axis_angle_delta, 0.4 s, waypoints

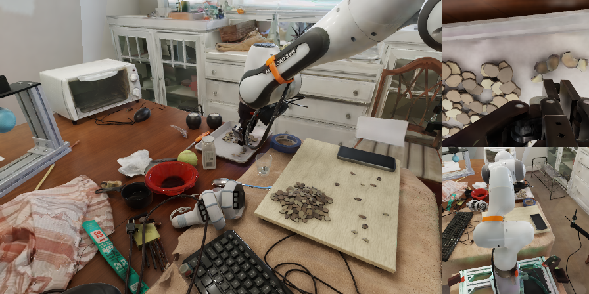R 749 -198 41, 20 -6 -98, 12 99 -3, 10. Camera 382 535 501, 46 -73 -51, -85 -53 0

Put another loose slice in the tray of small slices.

position: 0.6 0.5 -1.1; rotation: 0.16 0.41 -0.90 1.1; gripper: 2.7
